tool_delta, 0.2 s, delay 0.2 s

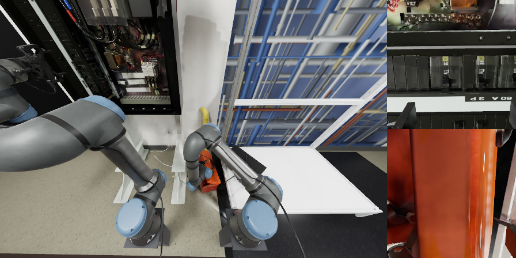R 161 1102 548, 52 85 9, 84 -53 15, 78. L -680 95 635, 2 0 100, 0 100 0, 87. Camera 1362, 0 64 76, 100 0 0

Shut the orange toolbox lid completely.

R500474509483500500510 L500500500500500500501
